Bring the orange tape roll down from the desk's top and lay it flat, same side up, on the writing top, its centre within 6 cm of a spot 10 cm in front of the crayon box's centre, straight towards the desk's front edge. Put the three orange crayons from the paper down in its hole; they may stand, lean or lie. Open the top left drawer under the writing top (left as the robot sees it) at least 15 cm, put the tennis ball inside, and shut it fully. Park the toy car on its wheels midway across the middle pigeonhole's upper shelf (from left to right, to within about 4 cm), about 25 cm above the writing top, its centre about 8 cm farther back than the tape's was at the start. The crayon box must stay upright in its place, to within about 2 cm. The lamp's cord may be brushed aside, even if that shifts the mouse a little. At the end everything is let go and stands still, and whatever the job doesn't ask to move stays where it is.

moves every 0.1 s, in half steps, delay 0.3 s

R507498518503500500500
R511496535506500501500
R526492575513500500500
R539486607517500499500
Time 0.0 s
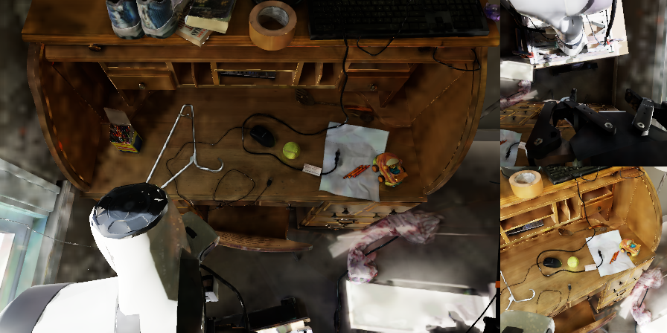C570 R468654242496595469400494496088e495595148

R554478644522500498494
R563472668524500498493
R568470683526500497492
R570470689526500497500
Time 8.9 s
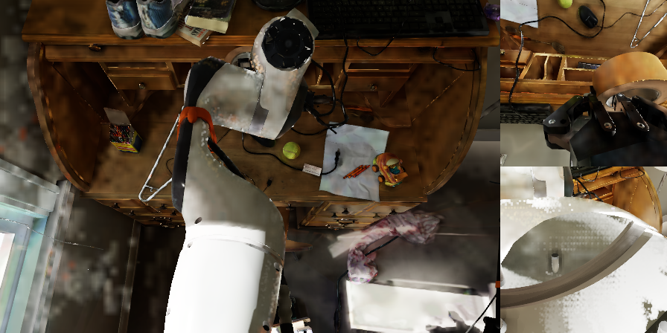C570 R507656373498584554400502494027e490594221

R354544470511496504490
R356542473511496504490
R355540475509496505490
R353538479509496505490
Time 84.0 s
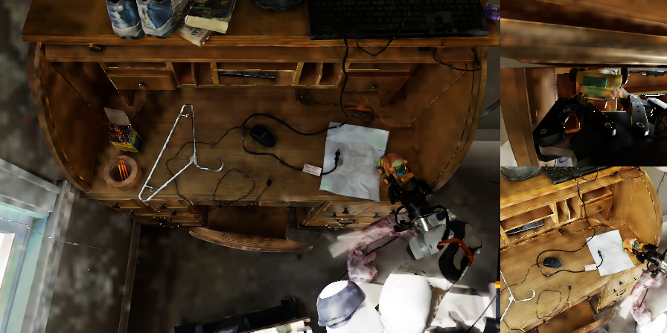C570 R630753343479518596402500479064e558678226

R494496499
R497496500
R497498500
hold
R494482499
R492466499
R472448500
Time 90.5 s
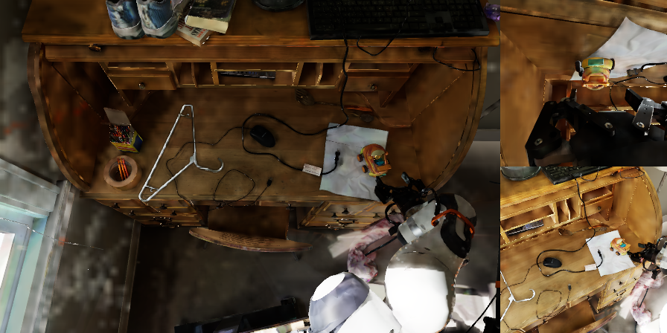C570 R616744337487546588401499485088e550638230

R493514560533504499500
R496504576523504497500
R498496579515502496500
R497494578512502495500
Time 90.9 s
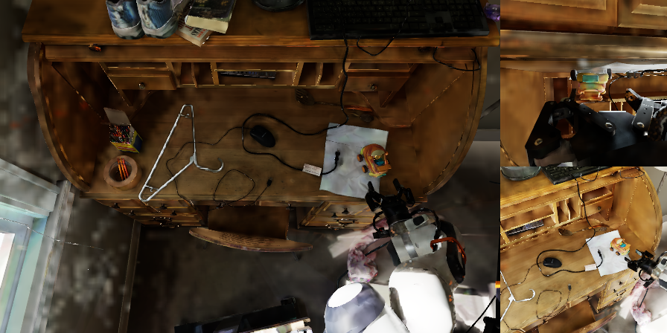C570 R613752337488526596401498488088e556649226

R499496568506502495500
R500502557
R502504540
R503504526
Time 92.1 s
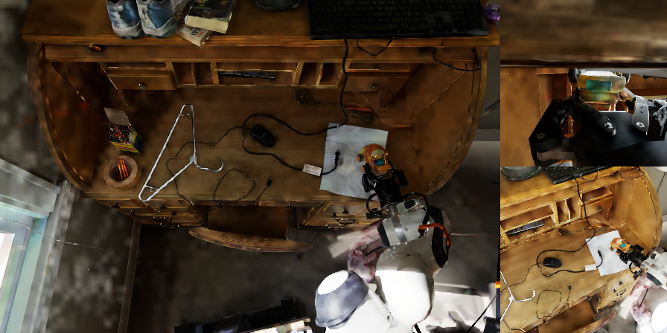C570 R612752353490517598401499490072e554660232

R499502496500500500460
R501502494500500500460
R501502494
R499502496
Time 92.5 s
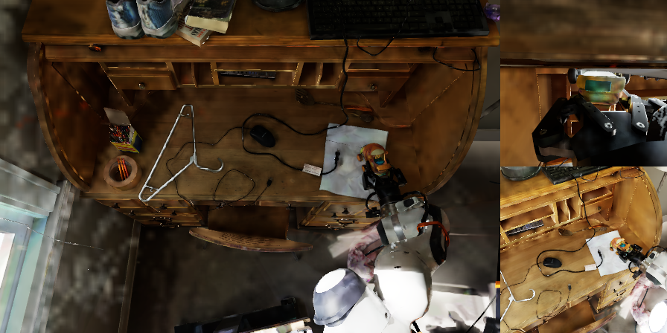C570 R612752354490518598401500490065e554660233

R499502496
R499502496
R499502496
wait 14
R496484501
R493468501
R486446501
R481426502
R464408504
R450394505
R424388508
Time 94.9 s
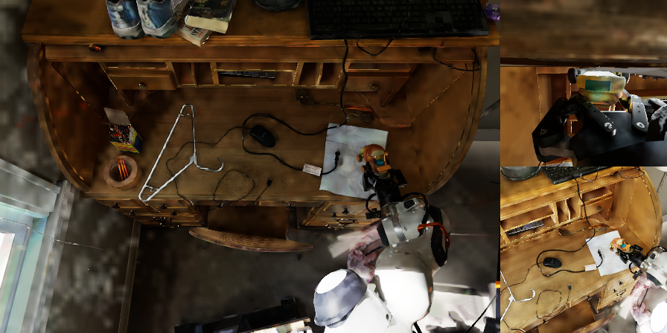C570 R611752353490518598401500489065e554658232

R404388506
R393388505
R386390503497498500490
R382388501497494500490
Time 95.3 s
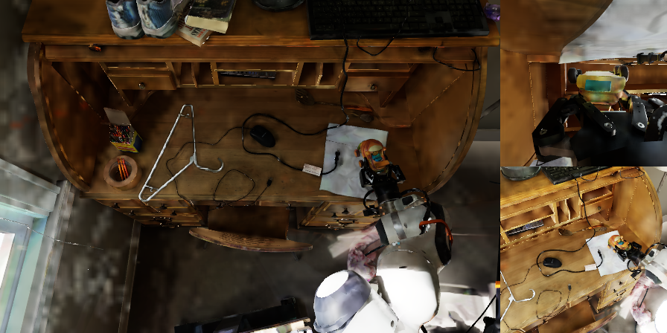C570 R605742354489517598401500489065e552648232

R379386504496492498490e424374490
R374382508496488498490e418380492
R370378512497486497490
R368376516499484498490
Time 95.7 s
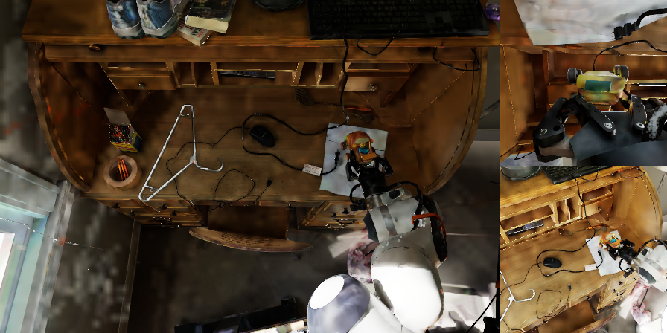C570 R589731355488516598401499488065e546633230

R369378517499484498490
R371384526498486501490
R372392533497488503490
R371402544497490503490e417436496
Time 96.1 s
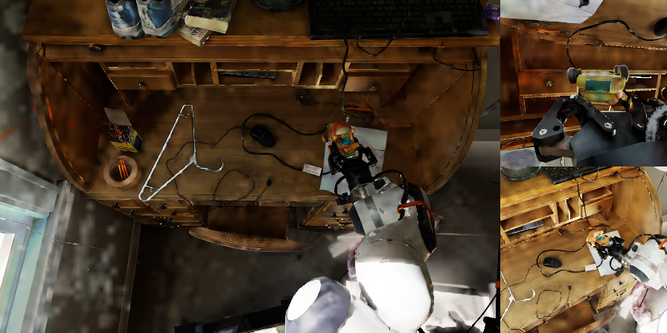C570 R571718358480517597402501480065e537621230

R370408553497492503490e419446502
R369418564
R371424570
R375428575
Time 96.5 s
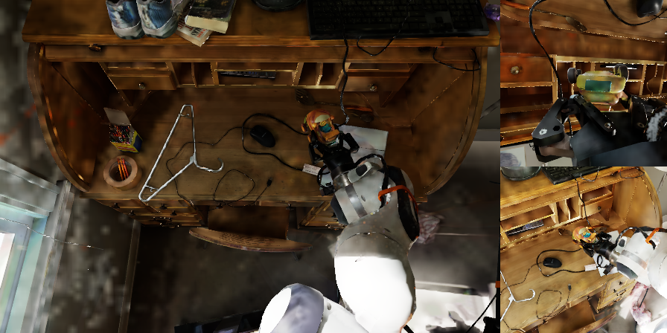C570 R552706363473517595404501473065e528612229

R379430579
R396434578
R410436577e448496525
R436444563e455498521
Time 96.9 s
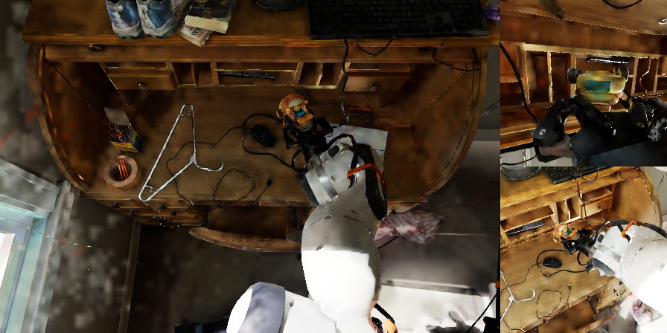C570 R532700372471519594404500471065e519609232

R457450551
R479456538
R496460529
R503464523
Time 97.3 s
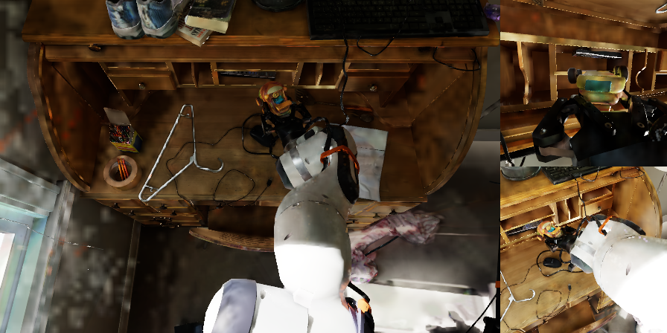C570 R518696380471519594405500470065e513608235

R505464522
R501464523
R498464523
R497470518
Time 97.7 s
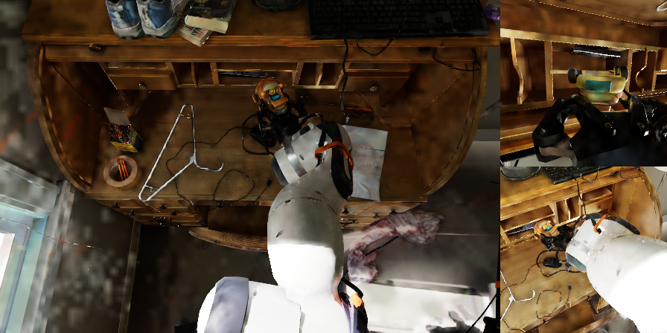C570 R516696382471519594404500470065e512608236

R496480511
R498490504
R500496500
hold
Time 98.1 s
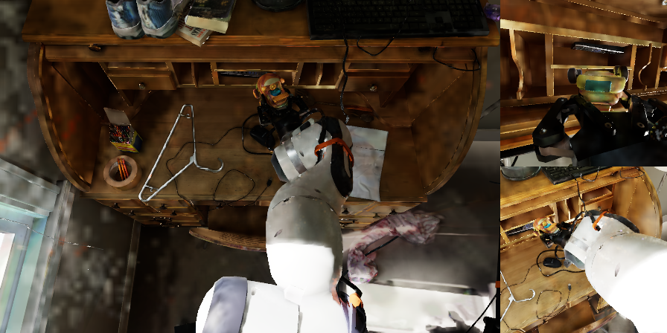C570 R516692384472518594404501471065e511608236

R502500496
hold
hold
hold
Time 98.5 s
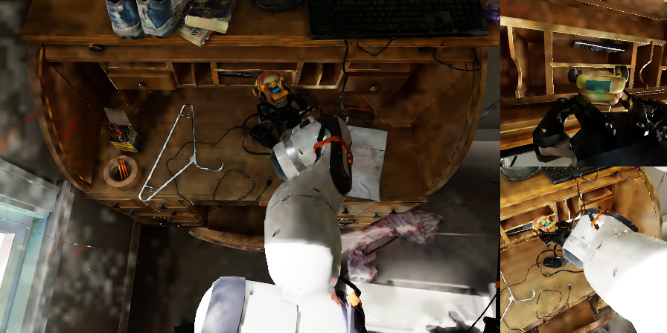C570 R516691385472518594404500471065e511608236

hold
R497500497
R497502497
R497502497
R497502497
R497502497
R497502497
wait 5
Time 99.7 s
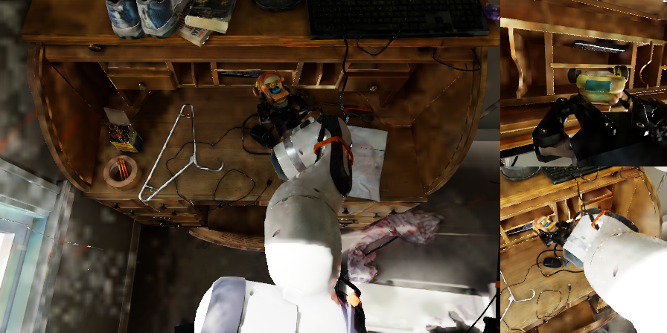C570 R516691384472518594404500472065e511608236

R496500514501498502490
R493504529501498504490
R487506547499500506490
R485508564499500506490
R487512578
R490516586
R493520589e493562563
R494520590e491566564
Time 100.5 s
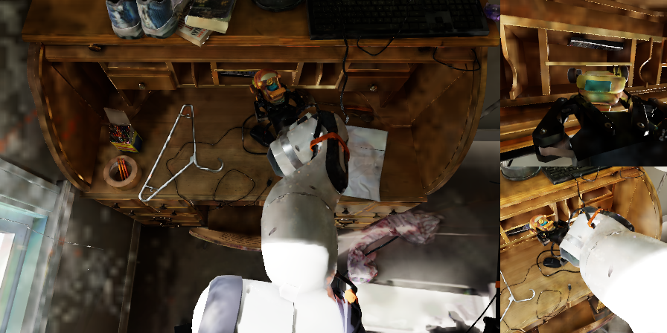C570 R513690387471518594404498471065e510609238

R494522590
R493520592
R494522590
R497522591
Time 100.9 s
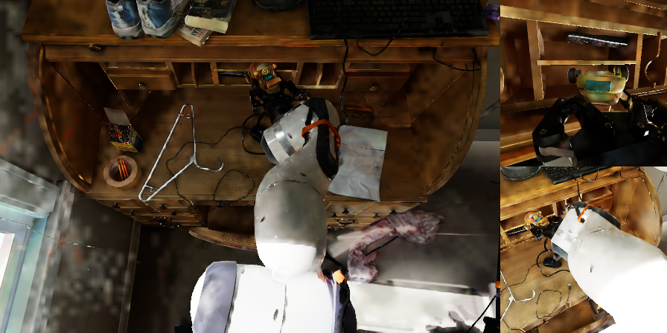C570 R510690396471517594404497471065e508614243

R497522588
R499518589
R499516587
R499516584
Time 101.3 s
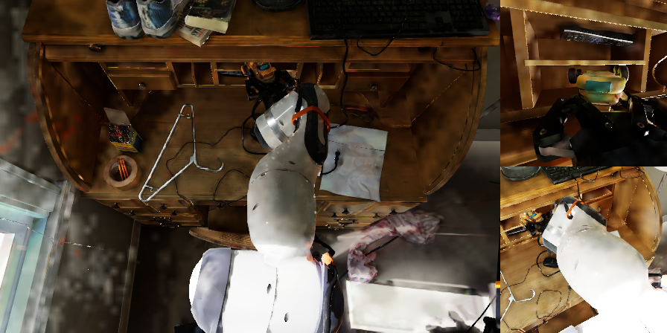C570 R507690405471518594404497471065e507620249

R503516576
R503516570
R509516555
R513516541
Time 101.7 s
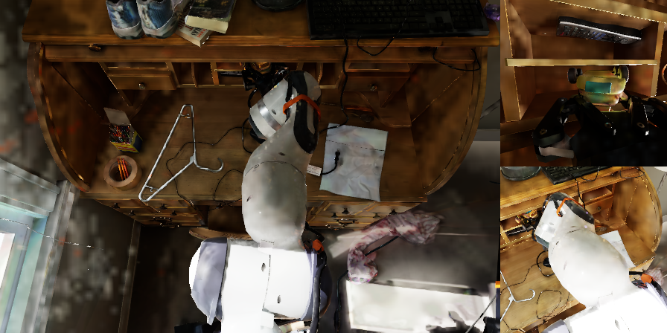C570 R505690413470518594405497470065e505627254

R515516531
R516516523
R517516520
R515516519
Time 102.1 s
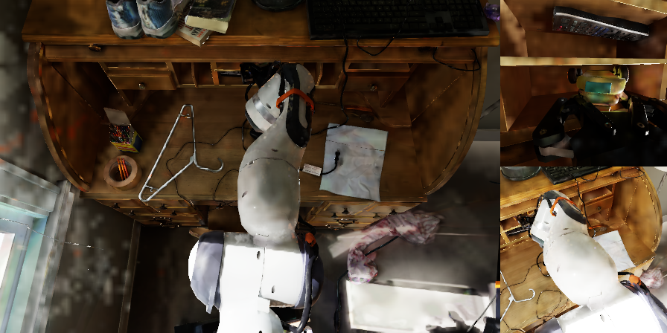C570 R503690418470518594405497470065e503632257

R512516518
R509510514
R506506511
R504506505
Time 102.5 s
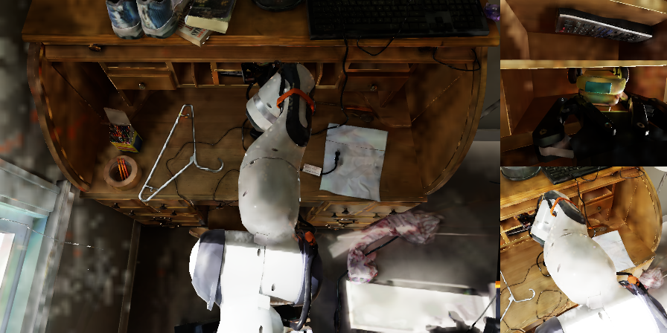C570 R504691419471518594404497471065e504634258

R503506500
R502506496
R502504496
R502504496
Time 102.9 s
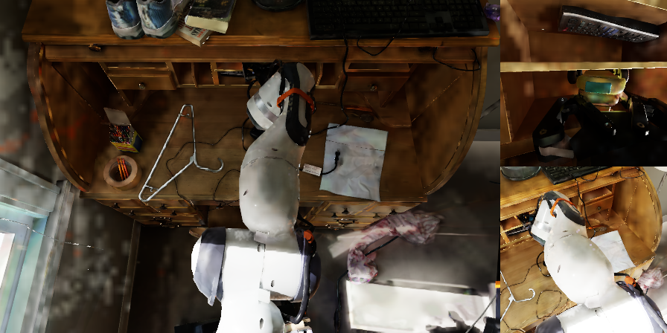C570 R505692421471517594404497471065e504636259

R502504496
R501504494
R501504494
R501504494
R501504494
R501504494
R501504494498500501521
R501504494498500501521
R501504494498500501521
R496498498501498502514
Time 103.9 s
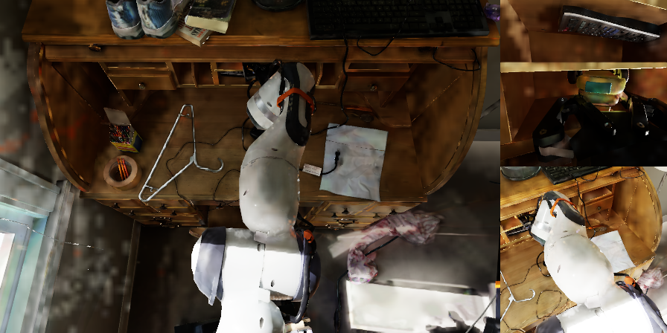C570 R505692422471517594404497471065e504637259

R493494498503496500506
R492492499
R492492499
R492492499
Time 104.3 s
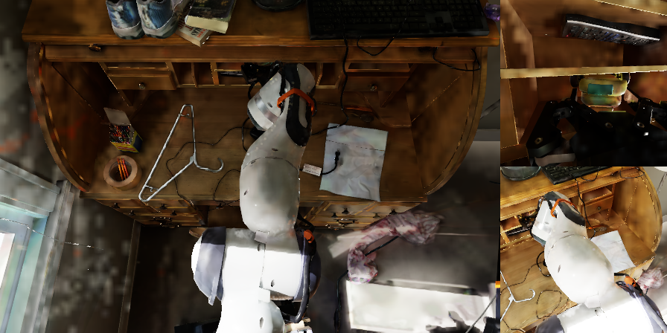C570 R506693421472519594404496472086e504637259

R494492499
R497492500
R500492500
R502492499
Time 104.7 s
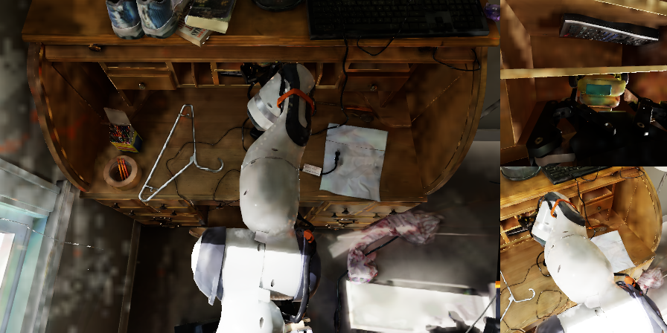C570 R506693421471518594404497471086e504637259

R509494482
R513492466
R518492443
R523488427
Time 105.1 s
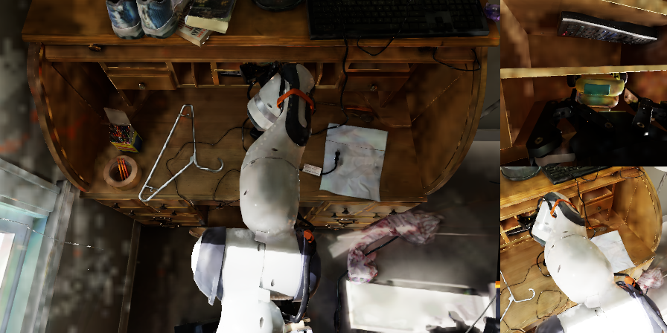C570 R505693421470518594405497471086e504636259

R524486410
R525484399
R529484375
R534482355
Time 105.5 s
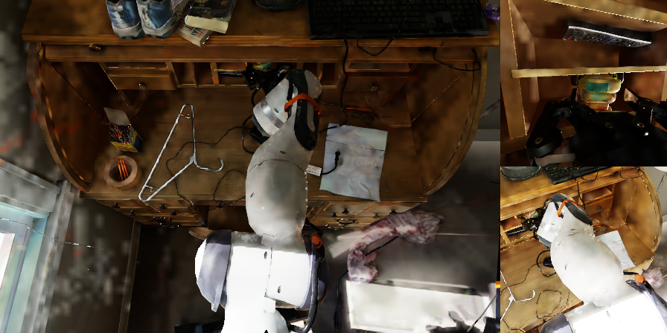C570 R508693416470517594405497470086e506631256

R534480353
R532480357e487396409
R519478385e480418426
R510480411
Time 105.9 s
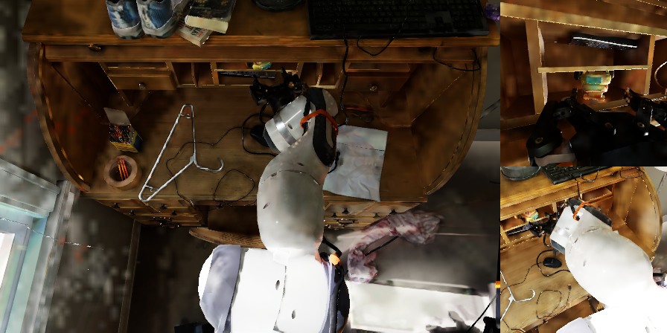C570 R513693401469517594405497469086e509620248

R502482446
R500484472
R503486487
R505486496503506500500
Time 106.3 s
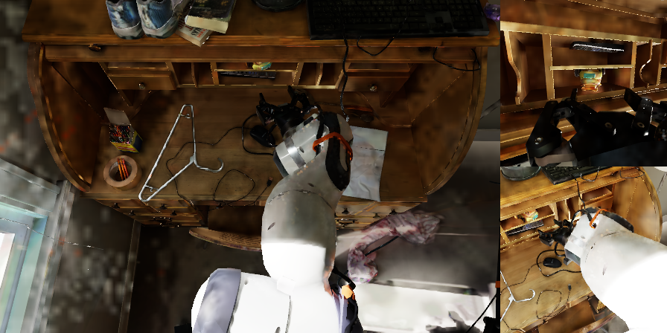C570 R517692385469518593405496469086e509609238

R507486499503506500500
R506488501
R503492500
R500496503
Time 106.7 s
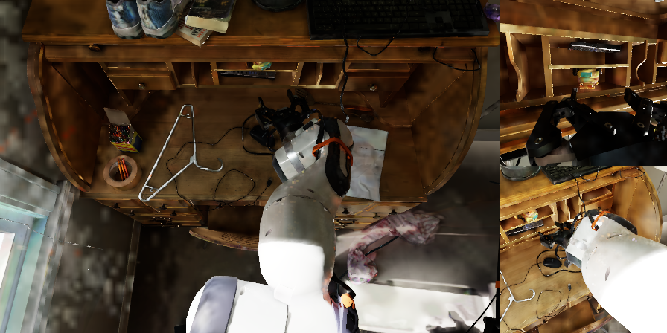C570 R516691383469518593405496470086e508607236

hold
hold
hold
hold
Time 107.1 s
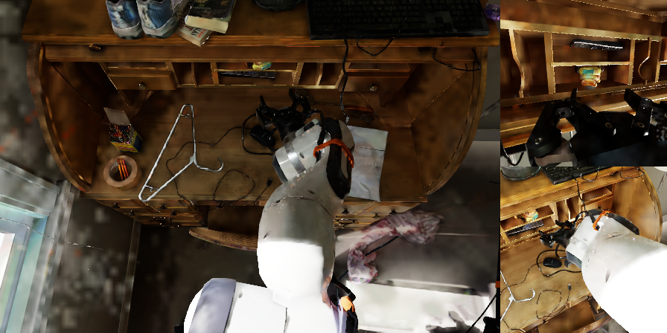C570 R517690382471517594404496471086e508606236

hold
hold
hold
hold
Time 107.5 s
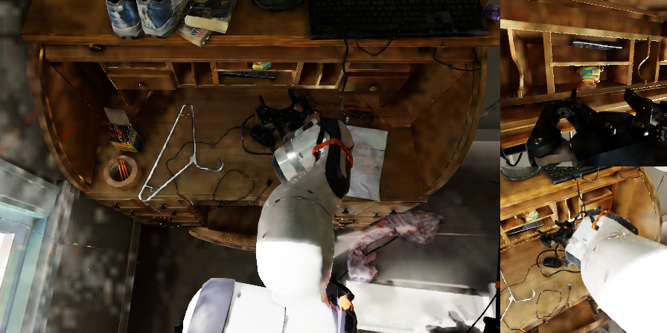C570 R517690383471517594404496471086e508606236

hold
hold
hold
hold
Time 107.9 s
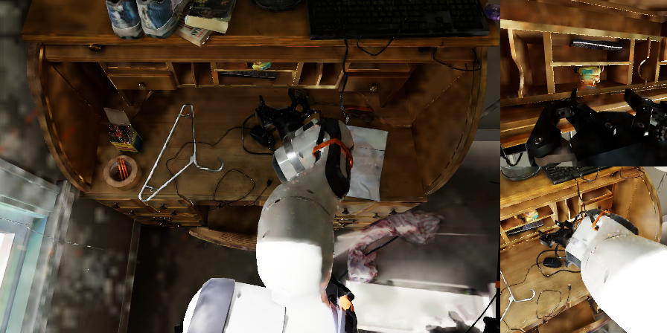C570 R517690383471517594404496471086e508606236

hold
hold
hold
hold
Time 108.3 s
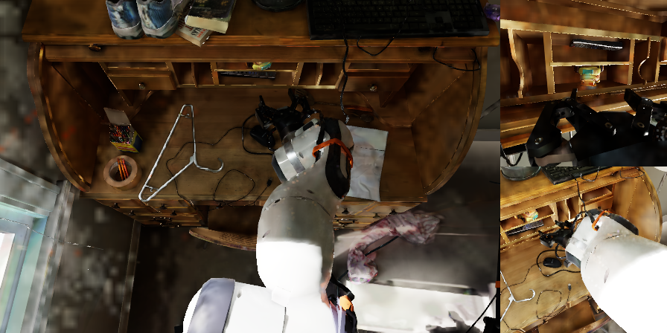C570 R517690383471517594404496471086e508606236

done
